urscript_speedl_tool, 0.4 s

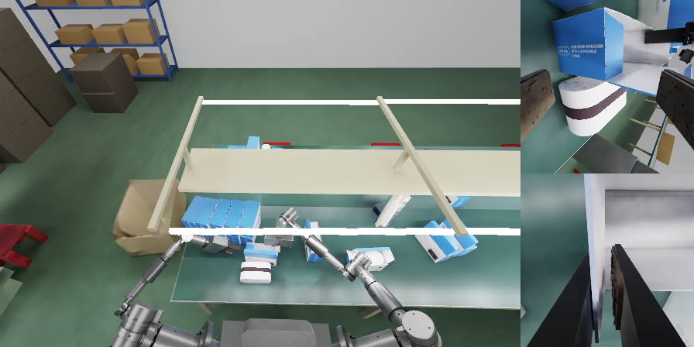R 80 1255 532, -3 100 0, -99 -3 10, 6. L -160 1214 507, 81 59 -1, 58 -81 -7, 76. Camera 1364, -1 75 66, 100 1 0

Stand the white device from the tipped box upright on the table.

speedl(in_tool([0.000, 0.000, 0.001, 0.00, 0.00, 0.00]), a=5) # right
rq_move(243) # right
speedl(in_tool([-0.160, -0.088, 0.063, -0.30, -0.35, -0.06]), a=5) # left
rq_move(1) # left
